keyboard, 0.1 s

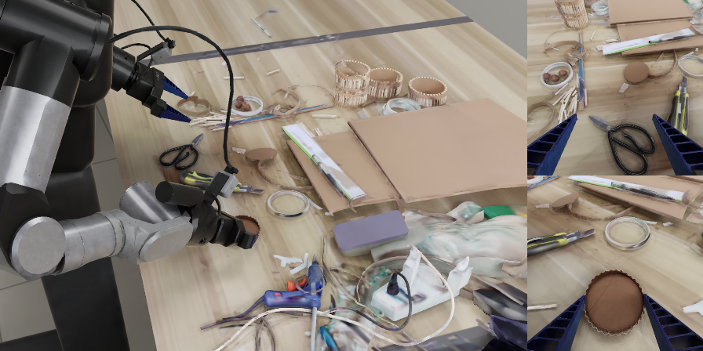R -51 869 977, 46 58 67, 83 0 -56, 76. L -183 769 1290, 81 57 13, 16 0 -99, 103. Camera 891, 0 60 80, 100 0 0

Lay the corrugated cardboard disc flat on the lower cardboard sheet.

R> d9 r8 w8 x11
